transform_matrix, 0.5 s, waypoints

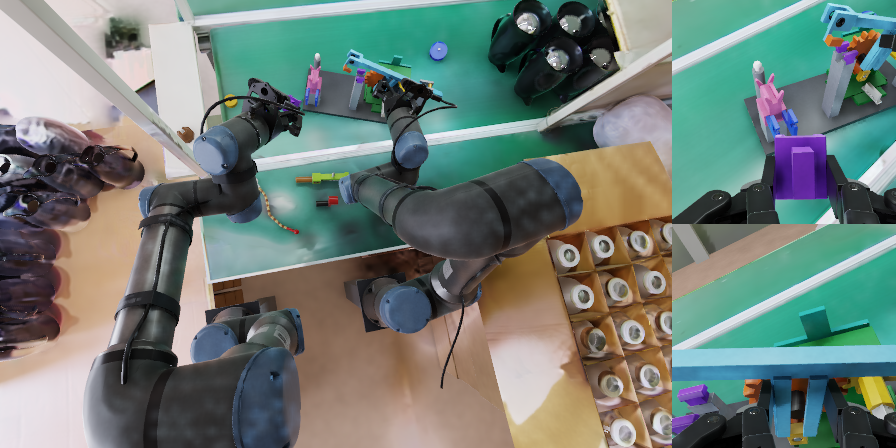R 634 -339 170, 88 -13 -46, -30 -90 -32, 37. L 548 -35 261, 58 -49 -65, -64 -76 0, 34. Camera 140 -14 994, 13 -11 -99, -18 -98 8
right matrix: 0.374 -0.303 0.877 0.634 -0.422 -0.897 -0.131 -0.339 0.826 -0.321 -0.463 0.170; gripper: 0.037
left matrix: 0.497 -0.644 0.581 0.548 -0.418 -0.765 -0.491 -0.035 0.760 0.001 -0.649 0.261; gripper: 0.034

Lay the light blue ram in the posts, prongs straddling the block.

right matrix: 0.398 -0.308 0.864 0.637 -0.357 -0.920 -0.163 -0.332 0.845 -0.244 -0.476 0.162; gripper: 0.000
left matrix: 0.498 -0.644 0.581 0.548 -0.418 -0.765 -0.490 -0.035 0.760 0.001 -0.650 0.262; gripper: 0.000
